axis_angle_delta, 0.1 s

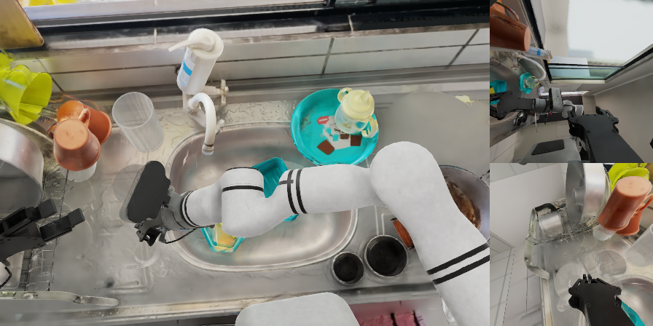R 294 242 102, 9 59 -80, 93 -34 -14, 7. L 251 281 388, 35 -92 15, -5 14 99, 62. Camera 107 58 928, 34 -3 -94, -8 -100 0

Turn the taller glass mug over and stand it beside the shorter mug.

right position: 0.0 0.0 0.0; rotation: 0.70 0.47 -0.53 0.2; gripper: 0.0
